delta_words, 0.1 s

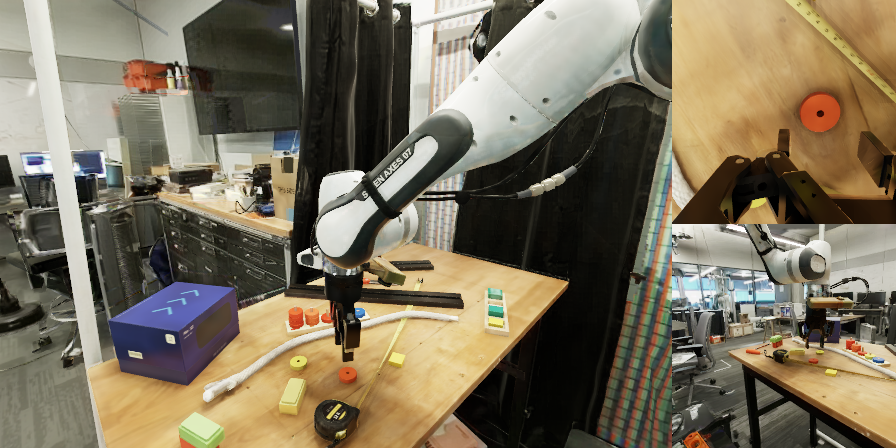R 3 406 574, -1 100 -3, 24 -3 -97, 51. Camera 470, -1 25 97, 100 3 0

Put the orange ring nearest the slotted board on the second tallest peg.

R right 5 up 2 near 4 tipaway 2 ccw 1 close 1
